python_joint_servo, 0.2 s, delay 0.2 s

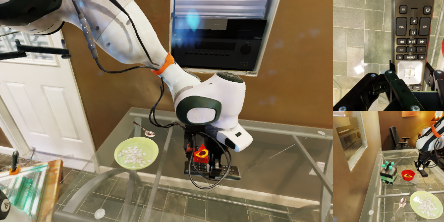R joints 15 34 -23 -106 20 138 12, 641 -62 62, 1 2 -100, 51 86 3, 43. Camera 338 -379 544, 33 80 -51, 93 -38 1
arm.servo_j([0.269, 0.596, -0.399, -1.858, 0.346, 2.414, 0.211])
arm.gripper.move(0.043)

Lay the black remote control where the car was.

arm.servo_j([0.113, 0.915, -0.335, -1.317, 0.311, 2.193, 0.085])
arm.gripper.move(0.003)
